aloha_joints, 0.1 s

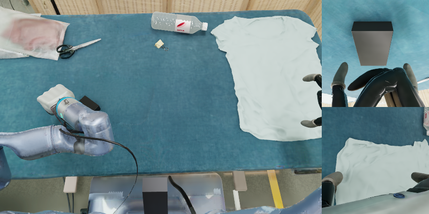R joints 4 -65 0 -97 -87 91 -9, 311 -396 194, 46 39 -80, 87 -3 49, 100, tips -6 72 141, -10 160 142, -27 84 109, -35 83 78, -49 86 64. L joints -40 -116 -48 -100 13 114 75, 369 261 67, 43 -32 -85, 61 79 1, 98, tips 30 66 140, 39 152 145, 49 71 98, 49 79 70, 60 81 55. Camera 10 0 734, 47 -2 -88, -2 -100 1
[-0.705, -2.023, -0.836, -1.744, 0.232, 1.993, 1.301, 1.00, 0.030, 0.066, 0.140, 0.039, 0.152, 0.145, 0.049, 0.071, 0.098, 0.049, 0.079, 0.070, 0.060, 0.081, 0.055, 0.066, -1.134, 0.003, -1.689, -1.527, 1.585, -0.163, 1.00, -0.006, 0.072, 0.141, -0.010, 0.160, 0.142, -0.027, 0.084, 0.109, -0.035, 0.083, 0.078, -0.049, 0.086, 0.064]

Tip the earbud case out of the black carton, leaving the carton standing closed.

[-0.726, -2.045, -0.845, -1.712, 0.229, 1.997, 1.301, 1.00, 0.030, 0.066, 0.140, 0.039, 0.152, 0.145, 0.049, 0.071, 0.098, 0.049, 0.079, 0.070, 0.060, 0.081, 0.055, 0.066, -1.134, 0.003, -1.689, -1.527, 1.585, -0.163, 1.00, -0.005, 0.072, 0.141, -0.010, 0.160, 0.142, -0.027, 0.084, 0.109, -0.035, 0.083, 0.078, -0.049, 0.086, 0.064]
